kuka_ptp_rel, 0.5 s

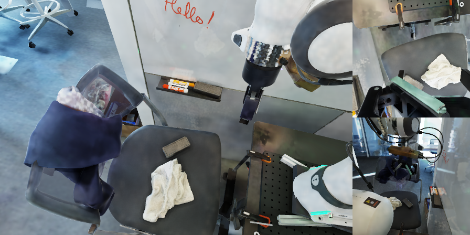R joints -5 -34 -11 -150 0 110 -9, 321 -71 393, -10 15 -98, 9 99 14, 88. Camera 415 260 843, 16 -48 -86, -95 -32 0

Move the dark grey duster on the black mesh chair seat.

PTP_REL {A1 3.17, A2 9.07, A3 -0.78, A4 -0.13, A5 -0.47, A6 10.30, A7 -8.98}
